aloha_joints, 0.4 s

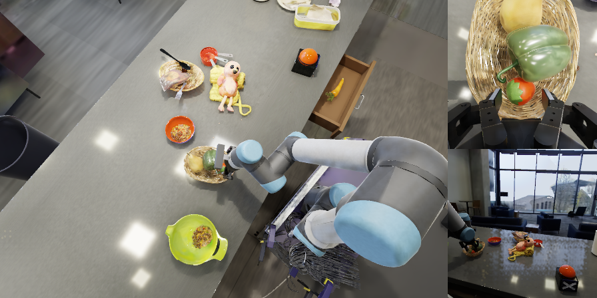R joints -194 -83 143 -164 -82 -37, 433 64 74, 27 8 -96, 39 -92 3, 54. Camera 321 271 1048, 15 -26 -95, -87 -50 0
[-3.391, -1.449, 2.496, -2.862, -1.432, -0.638, 0.63]

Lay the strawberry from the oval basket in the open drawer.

[-3.379, -1.338, 2.497, -2.972, -1.435, -0.625, 0.59]
